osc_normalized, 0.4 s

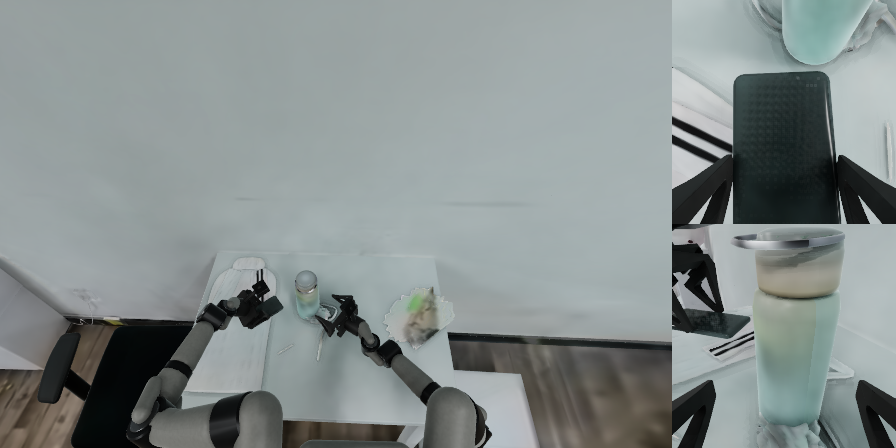R 497 39 129, 63 78 -5, 78 -63 -1, 89. L 513 255 107, 29 -50 -82, -86 -51 0, 64. Camera -60 14 1180, 66 -2 -75, -6 -100 -3

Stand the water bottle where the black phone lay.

[0.231, 0.198, 0.004, 0.000, 0.000, 0.000, -0.98, 0.000, 0.000, 0.000, 0.000, 0.000, 0.000, 0.49]
